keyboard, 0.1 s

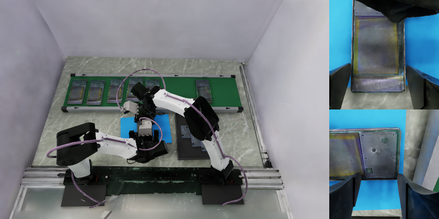R -55 932 469, -29 96 -1, -4 -1 100, 57. L -68 938 363, -6 58 81, 100 1 6, 80. Camera 962, 3 87 49, 100 -3 0

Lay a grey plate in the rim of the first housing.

R> a4 r3 x1 L> x18
